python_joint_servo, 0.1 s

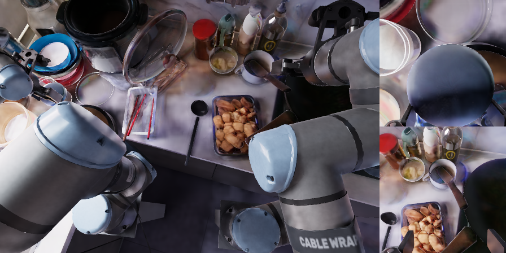R joints -71 -53 -112 -78 81 17, 372 -283 424, 46 0 -89, 0 -100 0, 88. L joints -35 -85 -118 -67 90 64, 353 496 180, 0 0 -100, -17 -98 0, 84. Camera 44 -78 904, 33 8 -94, 10 -99 -5
right.servo_j([-1.239, -0.932, -1.957, -1.367, 1.421, 0.293])
right.gripper.move(0.088)
left.servo_j([-0.618, -1.475, -2.065, -1.172, 1.570, 1.123])
left.gripper.move(0.084)

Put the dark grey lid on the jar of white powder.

left.servo_j([-0.586, -1.524, -2.026, -1.158, 1.571, 1.154])
left.gripper.move(0.045)
